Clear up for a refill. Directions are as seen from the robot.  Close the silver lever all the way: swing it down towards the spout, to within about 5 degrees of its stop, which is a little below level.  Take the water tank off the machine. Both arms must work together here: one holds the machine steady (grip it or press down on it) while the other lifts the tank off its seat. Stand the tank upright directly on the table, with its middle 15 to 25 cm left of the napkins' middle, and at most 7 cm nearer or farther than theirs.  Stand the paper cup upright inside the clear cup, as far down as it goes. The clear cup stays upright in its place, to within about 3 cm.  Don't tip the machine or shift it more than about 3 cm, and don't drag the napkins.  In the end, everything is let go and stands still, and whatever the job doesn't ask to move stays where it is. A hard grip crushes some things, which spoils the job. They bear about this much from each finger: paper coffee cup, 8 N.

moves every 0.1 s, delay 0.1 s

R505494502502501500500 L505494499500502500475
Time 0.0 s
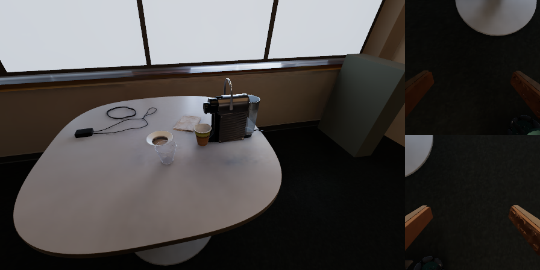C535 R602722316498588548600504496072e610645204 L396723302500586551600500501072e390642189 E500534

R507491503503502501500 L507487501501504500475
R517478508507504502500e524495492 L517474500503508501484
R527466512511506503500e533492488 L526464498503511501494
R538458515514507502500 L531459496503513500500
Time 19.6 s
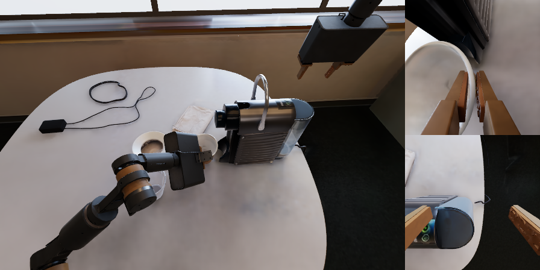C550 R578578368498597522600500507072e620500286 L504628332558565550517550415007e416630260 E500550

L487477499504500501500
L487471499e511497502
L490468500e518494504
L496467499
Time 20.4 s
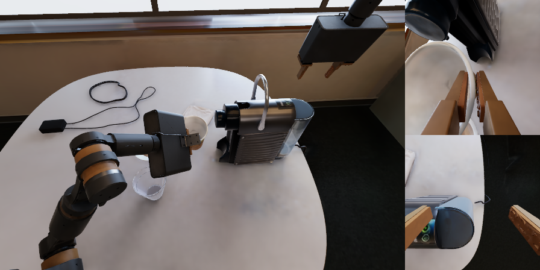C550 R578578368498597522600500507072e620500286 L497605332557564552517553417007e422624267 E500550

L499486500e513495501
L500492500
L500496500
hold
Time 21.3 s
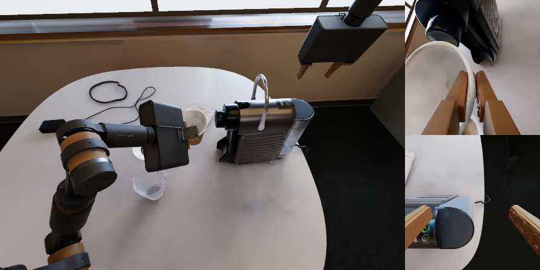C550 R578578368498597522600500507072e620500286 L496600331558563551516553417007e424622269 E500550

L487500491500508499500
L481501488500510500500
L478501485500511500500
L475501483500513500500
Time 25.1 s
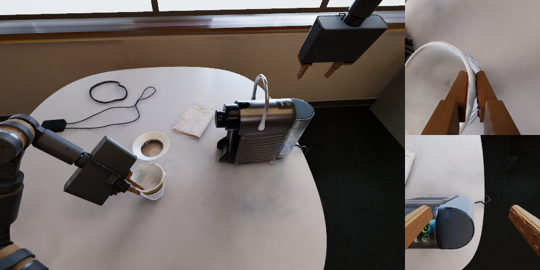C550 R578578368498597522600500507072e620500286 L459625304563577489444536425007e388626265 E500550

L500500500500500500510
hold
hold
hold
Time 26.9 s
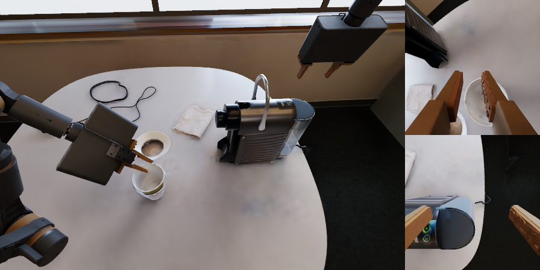C550 R578578368498597522600500507072e620500286 L475596311572569501467535412016e403614280 E500550

L552468530497484491500
L552468530497484492500
L552467529497484491500
L552467529497484491500
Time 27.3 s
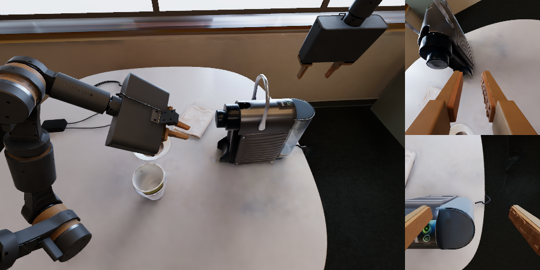C550 R578578368498597522600500507072e620500286 L498582325579559518497533406016e420608283 E500550

L552468530496484492500
L552468529496484492500
L552467529497484491500
L547471525497486492500e545478491
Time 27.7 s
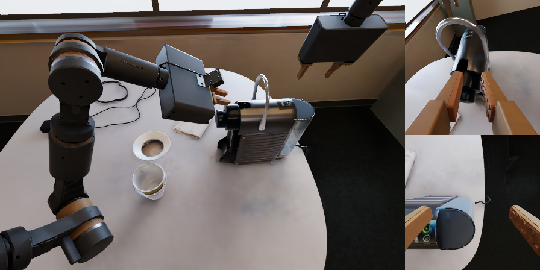C550 R578578368498597522600500507072e620500286 L520568339579550536526526407016e438599283 E500550

L542474522497487493500e543477488
L530481515498491495500
L518489508499495498500
L508495504
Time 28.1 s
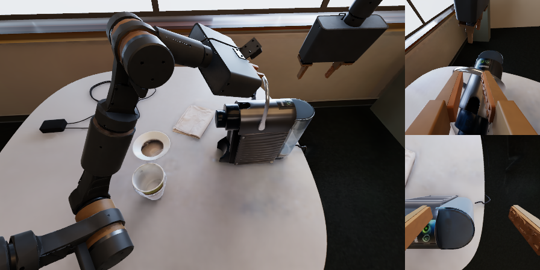C550 R578578368498597522600500507072e620500286 L533560347576546546542520411016e450592280 E500550

L502498500e507499495
Le506501495
hold
hold
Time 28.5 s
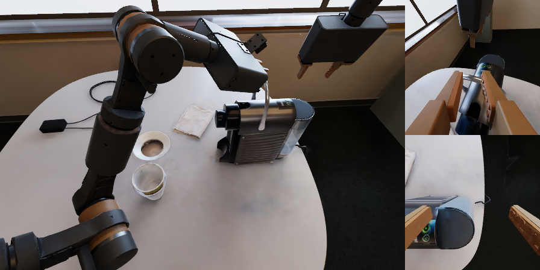C550 R578578368498597522600500507072e620500286 L534559347576546547542521412016e452590279 E500550

hold
L505504503
L510508506
L519515512
L528520518e512496493
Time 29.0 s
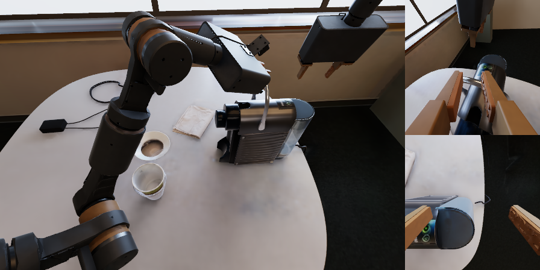C550 R578578368498597522600500507072e620500286 L539562350576545547542521412016e453592279 E500550

L505521511500500499500e505509490
L482519501500501497500
L470518499500500496500
L465515498500500496500
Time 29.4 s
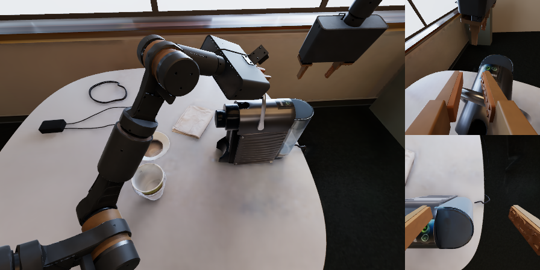C550 R578578368498597522600500507072e620500286 L535568352578541547542520412016e451598275 E500550

L466521497499500497500
L469523497500499496500
L473527498500500495500
L475530498499500496500
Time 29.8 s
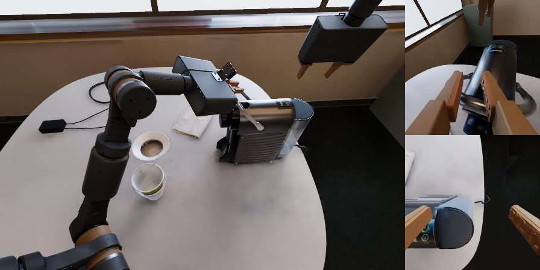C550 R578578368498597522600500507072e620500286 L522578351581536547543517412016e444610270 E500550

L479533498500499496500
L483536498500500496500
L489533498499500497500
L493526499499499497500
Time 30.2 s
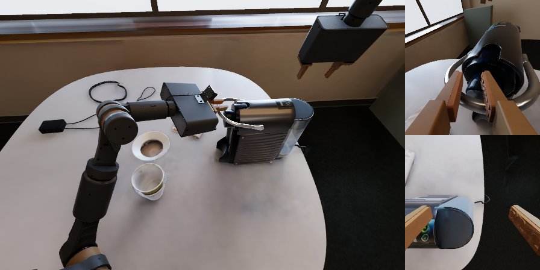C550 R578578368498597522600500507072e620500286 L515592351583531547545514412016e437621263 E500550

L497521498
L499518499
L500513500
L499510500
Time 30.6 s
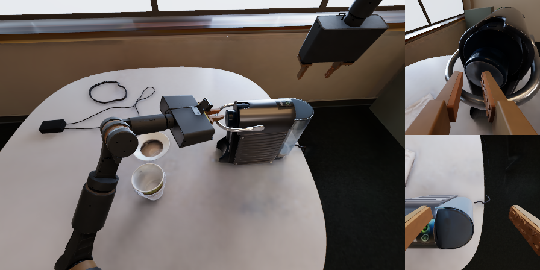C550 R578578368498597522600500507072e620500286 L514598350583530547545513412016e435624258 E500550

L499504500
hold
L500502500
L500502500
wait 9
R499503500 L500495499
R499505501499500499500 L500488499
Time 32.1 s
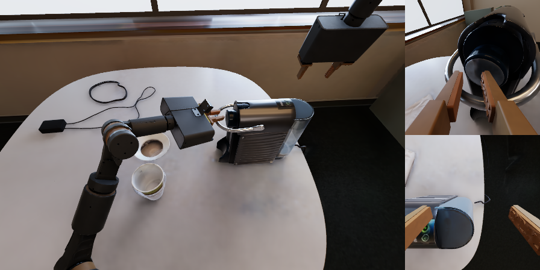C550 R578578368498597522600500507072e619501286 L514598350583530547545513412016e435624259 E500550

R498510503 L500471500
R495515504 L500456501
R494520504 L517458502497500501500
R494524504 L534467502492500503500
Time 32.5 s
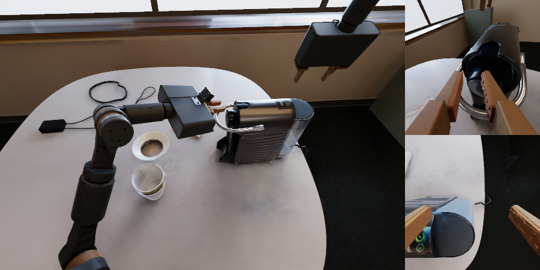C550 R577584369499598522600500506072e618503288 L516586351582533546546510412016e441617265 E500550

R496526502 L544480500490499505500
R498525500 L548491501489499505500
R500521499 L532504500492500503500
R500518499 L514513500497500501500
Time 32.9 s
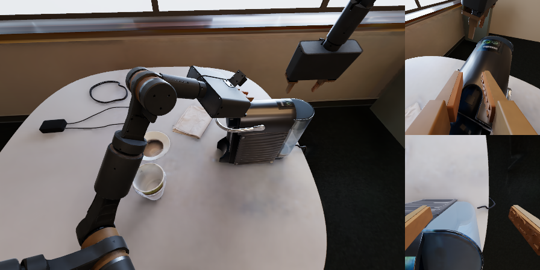C550 R575595370499598522600500507072e617507291 L534581351580544541546501411016e451605270 E500550

R500513499e496501501 L505515500
R500508499e496499500 L501510499
R501503500 L500509500
L500508500
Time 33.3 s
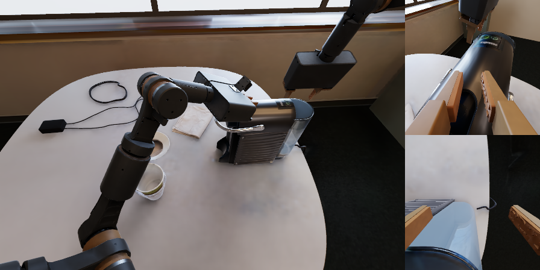C550 R576599370499598521600500506072e617508292 L535587351579545541546499411016e452605269 E500550

L500507500
L500506500
L500504500
L500502500
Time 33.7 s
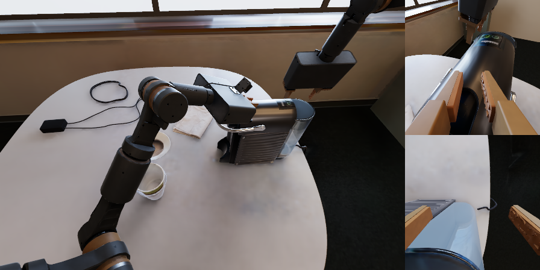C550 R576599370499598521600500506072e617508291 L536587351580544541546499411016e451606268 E500550

L499502500
L499502500
hold
L500502499
L500502499
L499502500
L499502500
L500502500
L500502500
L499502500
hold
R500500498
R500499495 L500502499
R501499491
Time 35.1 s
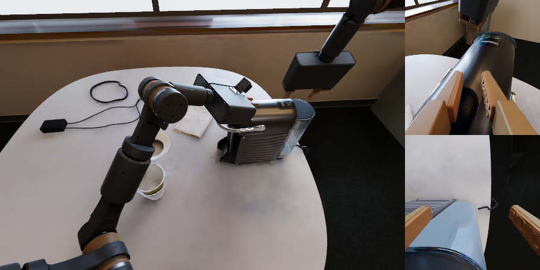C550 R575599368499598521600500507072e617507291 L536587351580544541546499411016e451606268 E500550

R501500489 L499502500
R501500489 L499502500
R502500487 L500502500
R501500489 L500502500
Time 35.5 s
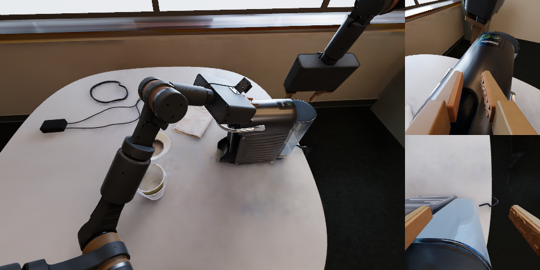C550 R575598364498597523600500505072e620505289 L536587350580544541546499411016e451606268 E500550

R500500492500498500500 L499502500
R500501495500497501500 L499502500
R500501498500496502500 L500502500
R500501499500496502500 L500502500
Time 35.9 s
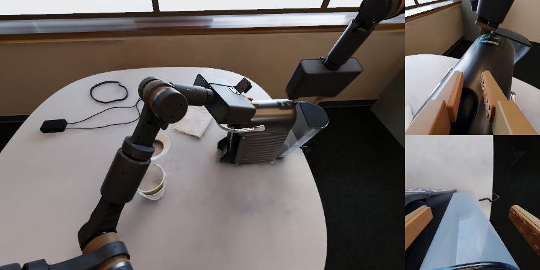C550 R576599361497598522599501510072e622504287 L536587351580544541546499411016e451606268 E500550

R499500499500497502500 L500502500
R499500500500497502500 L500502500
R499500500500496502500 L499502500
R499501499500496502500 L499502500
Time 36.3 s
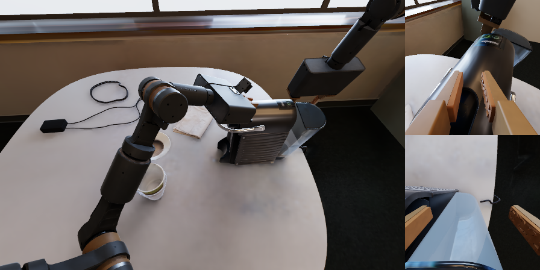C550 R575599361493597522599504516072e625505287 L536587351580544541546499411016e451606268 E500550

R499501499499497502500 L500502500
R499500500499497502500 L500503500
R498500500500496502500 L499503500
R499500500500497501500 L499502500
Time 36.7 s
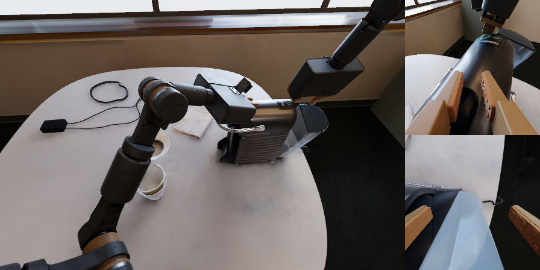C550 R574599361489597521597507522072e627506287 L536587351580544541546499411016e451606268 E500550

R500501500500498501500 L500502500
hold
L499502500
L499502500
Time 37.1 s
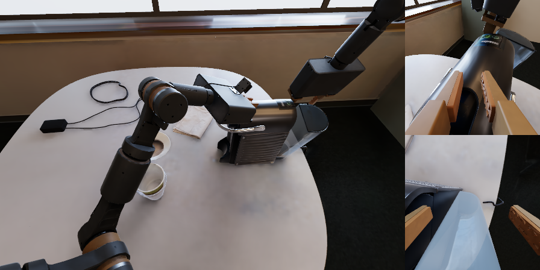C550 R574599361487597520597508523072e629506287 L536587351580544541546499411016e451606268 E500550

L500502500
L500502500
L499502500
L499503500
L500503500
L500502500
hold
L500502500
L500502500
L499502500
R500501497 L499502500
R500501496 L500502500
R501501493 L500502500
R501502490501500501500 L499503500
R502503488 L499502500
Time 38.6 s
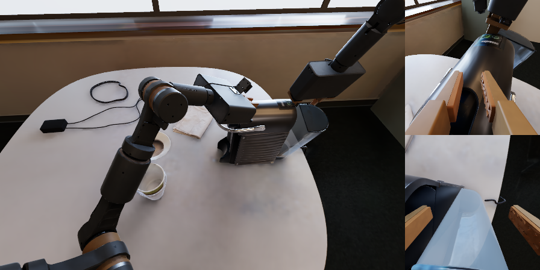C550 R574600358486597521597509524072e630506286 L536587351580544541546499411016e451606268 E500550

R503504486 L500502500
R502503488 L500503500
R502502491 L499502500
R503502492 L499502500
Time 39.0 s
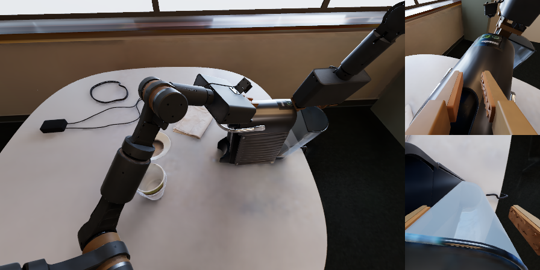C550 R575601353486597521597509524072e633504283 L536587351580544541546499411016e451606268 E500550

R503503491 L500502500
R502502493 L500502500
R502501495 L499502500
R501501497 L499502500
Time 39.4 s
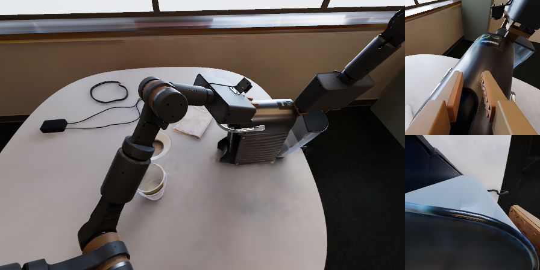C550 R576601350486597521597509524072e635503282 L536587351580544541546499411016e451606268 E500550

L500502500
R500500500500501500460 L500502500
R500500500500501500460 L499503500
R500501500500500500460 L500502500
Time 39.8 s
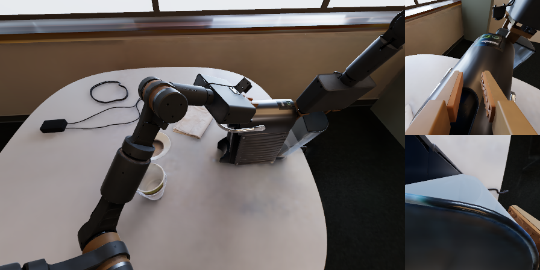C550 R576602349486597521597509524069e635503282 L536587351580544541546499411016e451606268 E500550

R500501500500500500460 L500502500
R500500500500500500460 L499502500
L499502500
L500503500
L500502500
hold
L500502500
L500502500
L499502500
L499502500
L500502500
L500503500
L499502500
L499502500
L500503500
R500498499
R501495499 L499502500
R502491498 L500502500
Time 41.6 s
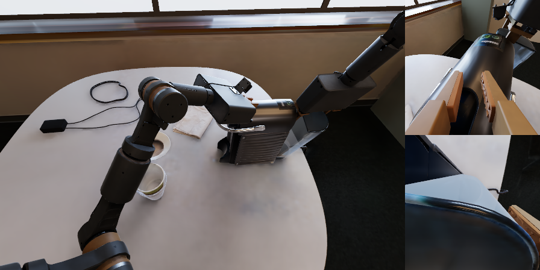C550 R576601349486597521597509523069e635502281 L536587351580544541546499411016e451606268 E500550

R502487497 L500502500
R501487496498500499490 L499502500
R500489495497500498490 L499502500
R500491490493500495490 L500502500
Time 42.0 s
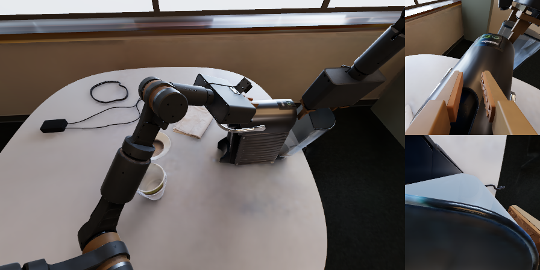C550 R578596347488598518597508522069e634500280 L536587351580544541546499411016e451606268 E500550

R499492486489500493490 L500502500
R498493488489499493490 L499502500
R498494489490499494490 L499502500
R498496493494500496490 L500502500
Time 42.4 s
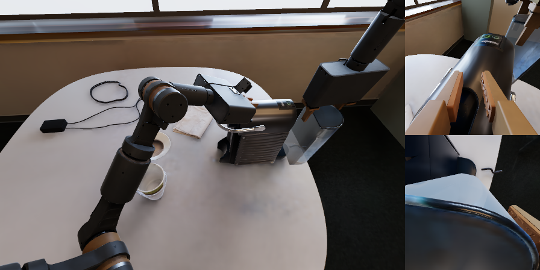C550 R578593341499600501598501522069e628499282 L536587351580544541546499411016e451606268 E500550

R498497496497500498490 L500502500
R499499498 L499502500
L500503500
Re496497499 L500503500
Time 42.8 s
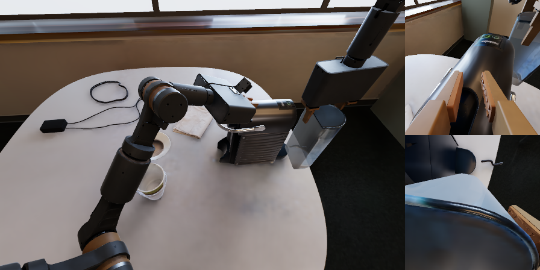C550 R578592340500600498598500522069e625499283 L536587351580544541546499411016e451606268 E500550

Re496497499 L499502500
L499502500
L500502500
L500502500
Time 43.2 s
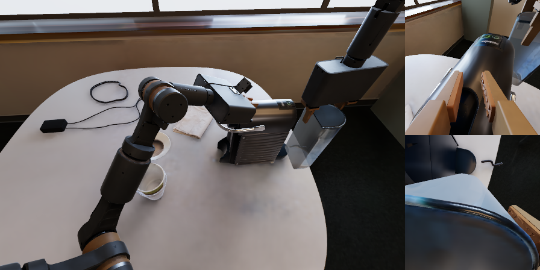C550 R578592340500600498598500522069e624499283 L536587351580544541546499411016e451606268 E500550

L499502500
L499502500
L500502500
L500503500
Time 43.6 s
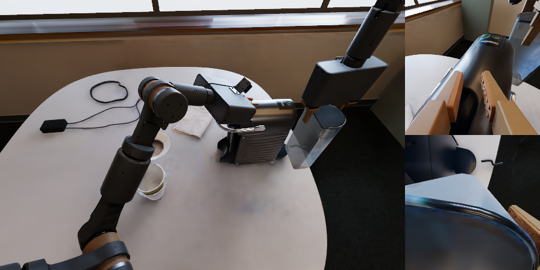C550 R578592340500600498598500522069e624498283 L536587351580544541546499411016e451606269 E500550

L499502500
L499502500
L500503500
R500498497 L498496500
R499497494 L495489499
R498493487 L486478498
R498489480 L477468498
R496484473 L459479495500497500500
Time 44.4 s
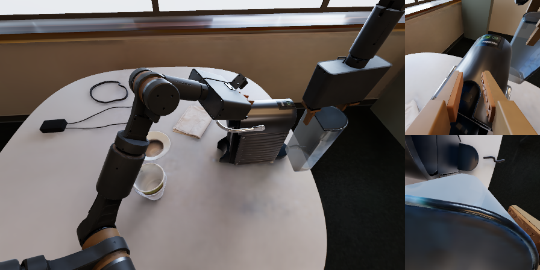C550 R576589334501600498597500523069e625495279 L529580350579546540546499411016e450605270 E500550

R495481468 L443496492500495501500
R485480469 L439504491500495501500
R475480471e485478484 L439504490500495500500
R468484479e476482490 L439504490499495500500
